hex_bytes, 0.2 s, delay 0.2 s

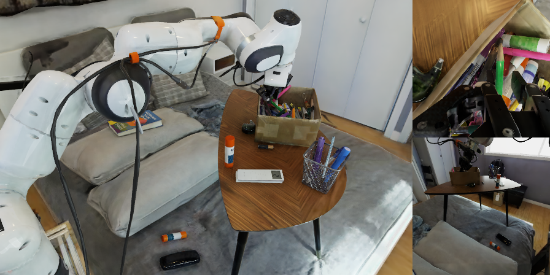R 226 475 896, 8 90 44, 84 -29 45, 23. Camera 575, -1 58 81, 100 2 0

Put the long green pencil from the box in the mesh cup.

7F68048467F8803803BBF
